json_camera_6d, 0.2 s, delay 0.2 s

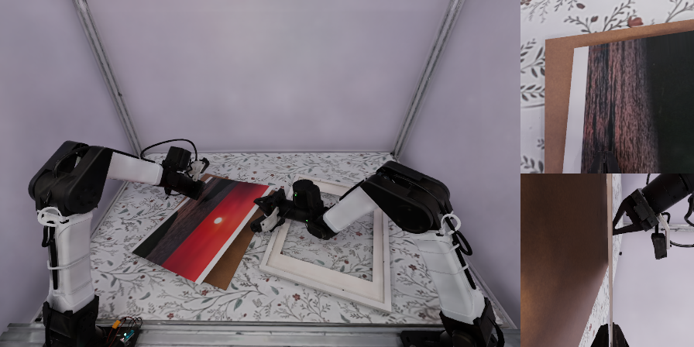R -7 92 803, -82 -13 56, -22 -82 -52, 1. L -222 62 914, 26 24 94, 89 33 -33, 0. Camera 650, -2 -77 -63
{"right": {"position": [-0.007, 0.092, 0.803], "rotation": [-0.525, 0.551, -0.648, -0.224, -0.824, -0.520], "gripper": 0.001}, "left": {"position": [-0.222, 0.062, 0.914], "rotation": [0.386, -0.913, 0.130, 0.886, 0.328, -0.327], "gripper": 0.000}}

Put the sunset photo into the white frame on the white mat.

{"right": {"position": [-0.002, 0.082, 0.789], "rotation": [-0.521, 0.551, -0.653, -0.227, -0.826, -0.516], "gripper": 0.000}, "left": {"position": [-0.244, 0.059, 0.909], "rotation": [0.398, -0.900, 0.175, 0.882, 0.323, -0.344], "gripper": 0.000}}
